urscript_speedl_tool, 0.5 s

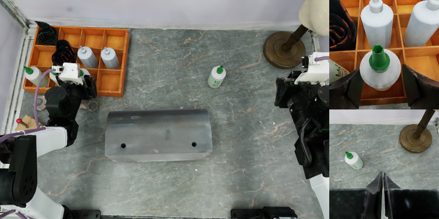R 310 603 265, 0 36 93, 100 -1 0, 0. L -284 803 361, 10 28 95, 99 0 -11, 61. Camera 866, 0 96 29, 100 0 0

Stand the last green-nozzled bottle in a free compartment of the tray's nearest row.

speedl(in_tool([0.000, 0.000, 0.000, 0.00, 0.00, 0.00]), a=5) # right
rq_move(255) # right
speedl(in_tool([0.104, 0.052, -0.114, -0.13, -0.02, 0.04]), a=5) # left
rq_move(19) # left
